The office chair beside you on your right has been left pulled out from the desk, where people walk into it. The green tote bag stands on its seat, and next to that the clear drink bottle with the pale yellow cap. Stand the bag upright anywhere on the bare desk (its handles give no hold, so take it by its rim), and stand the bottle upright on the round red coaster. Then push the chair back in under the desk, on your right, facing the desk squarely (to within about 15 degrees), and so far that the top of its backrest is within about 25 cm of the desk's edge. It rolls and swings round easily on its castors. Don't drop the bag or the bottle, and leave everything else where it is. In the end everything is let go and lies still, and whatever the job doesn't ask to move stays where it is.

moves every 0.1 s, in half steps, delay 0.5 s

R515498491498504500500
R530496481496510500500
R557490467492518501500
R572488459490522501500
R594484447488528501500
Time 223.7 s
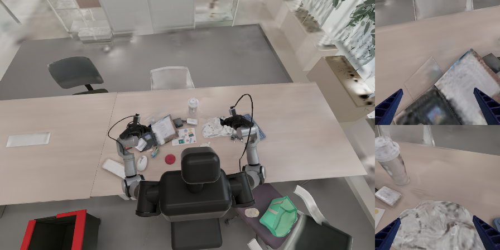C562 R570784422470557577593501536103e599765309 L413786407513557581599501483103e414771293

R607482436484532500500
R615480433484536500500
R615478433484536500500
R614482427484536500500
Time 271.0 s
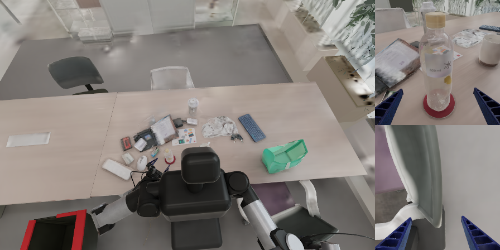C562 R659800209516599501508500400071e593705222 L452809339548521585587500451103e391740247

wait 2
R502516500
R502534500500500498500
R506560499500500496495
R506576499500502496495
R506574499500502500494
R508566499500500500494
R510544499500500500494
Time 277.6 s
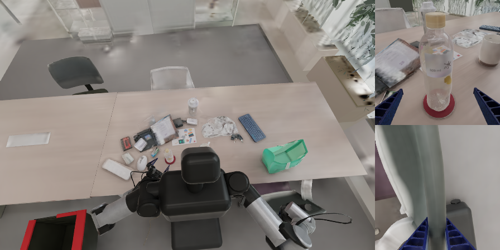C562 R650822250518598497491499400022e601705227 L452809339548521585587500451103e391740247

R500498536
R499498528
R502498522
R503500514
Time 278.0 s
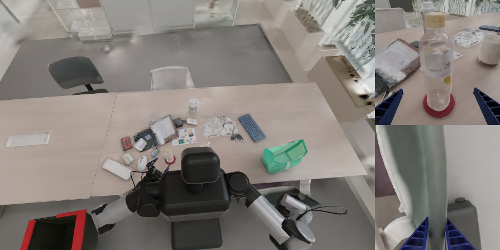C562 R648822261518598498491500400022e605704231 L452809339548521585587500451103e391740247

R505500511
R505498507
R503498506
R503500506
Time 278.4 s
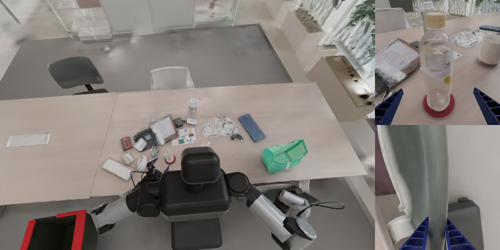C562 R648822267518598498491500400023e608705233 L452809339548521585587500451103e391740247

R504500504
R504498504
R504498504
R504500504
R504500504
R504500504
R504498502
R502498502
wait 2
R502500500500502500538
R502500500500502500538
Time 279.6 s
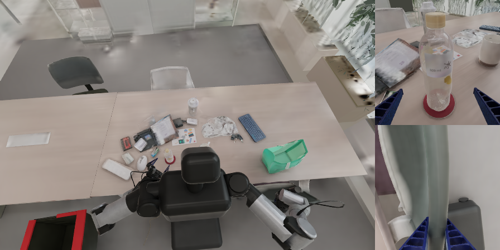C562 R648822268518598498492500400023e608705233 L452809339548521585587500451103e391740247

R499502494498502502526
R497502492498502502508
R499502492
R499502494
R498500496
R496486498
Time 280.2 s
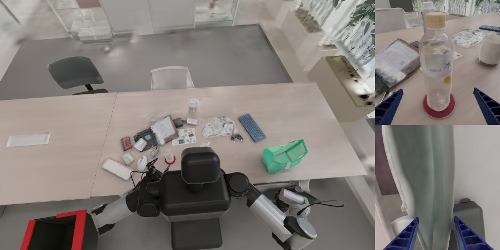C562 R648821270518598500492501400055e609705233 L452809339548521585587500451103e391740247

R494472499
R492452501
R490438501
R488426499
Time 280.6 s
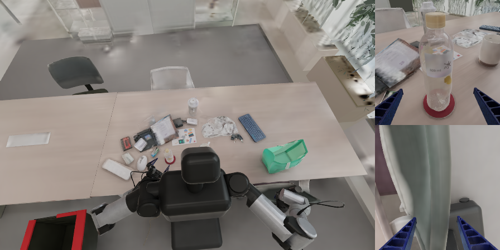C562 R648821269518598499491500400059e608705233 L452809339548521585587500451103e391740247

R488422499
R490434501
R494446501
R496464500e481490490
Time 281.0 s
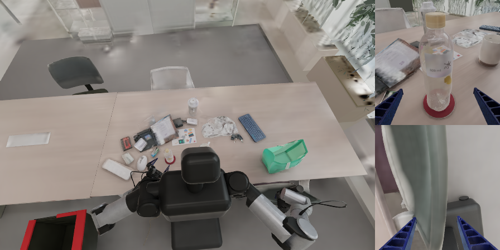C562 R647815269517598499491500400059e606700233 L452809339548521585587500451103e391740247

R498478500e487498491
R498490502
R500496502
hold
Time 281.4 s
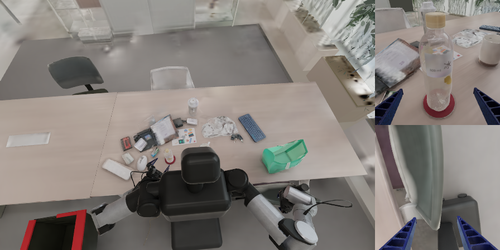C562 R644801269517598499491500400059e601692231 L452809339548521585587500451103e391740247

hold
hold
hold
hold
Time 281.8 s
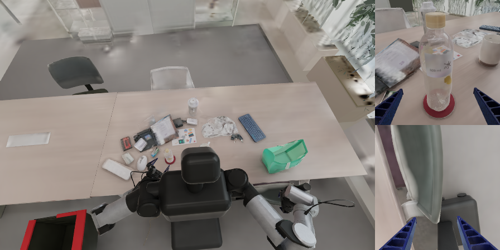C562 R644797269518598499491500400059e598691229 L452809339548521585587500451103e391740247

hold
hold
hold
hold
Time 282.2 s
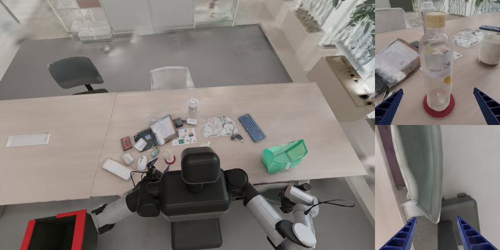C562 R644797269518598499491500400059e598691229 L452809339548521585587500451103e391740247

hold
hold
hold
hold
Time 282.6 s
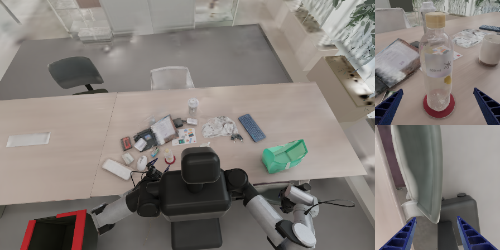C562 R644797269518598499491500400059e598690229 L452809339548521585587500451103e391740247

done
